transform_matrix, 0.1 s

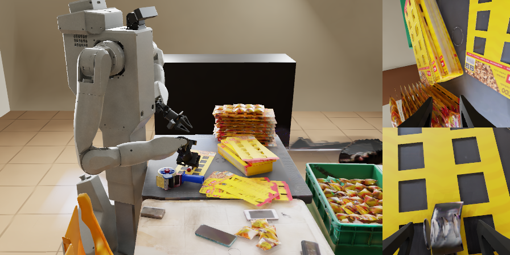R 322 115 22, 3 61 -79, 100 -5 0, 69. L 249 288 158, 84 2 -54, -54 -2 -84, 29. Camera 943 -1667 922, -31 89 -34, 94 33 0
right matrix: 0.040 0.999 0.033 0.322 0.788 -0.052 0.613 0.115 0.614 0.001 -0.789 0.022; gripper: 0.069
left matrix: 0.030 -0.535 0.844 0.249 -1.000 -0.018 0.024 0.288 0.003 -0.845 -0.535 0.158; gripper: 0.029

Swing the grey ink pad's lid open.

right matrix: 0.036 0.999 0.027 0.322 0.788 -0.045 0.614 0.115 0.614 -0.001 -0.789 0.034; gripper: 0.070
left matrix: 0.030 -0.535 0.845 0.249 -1.000 -0.019 0.024 0.288 0.003 -0.845 -0.535 0.158; gripper: 0.030
